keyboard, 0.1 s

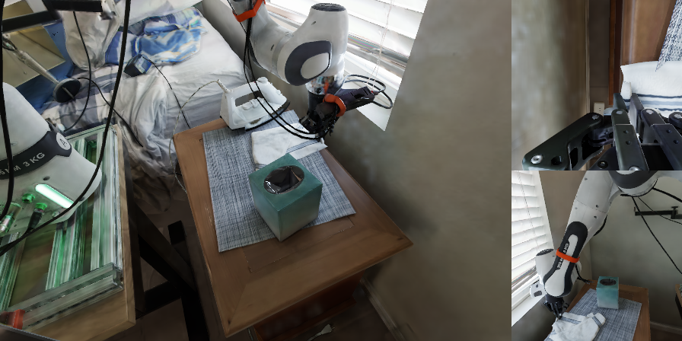R 128 513 575, 1 100 0, -93 1 -37, 9. Camera 531, -10 74 66, 99 13 0

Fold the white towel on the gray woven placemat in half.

> r14 x9
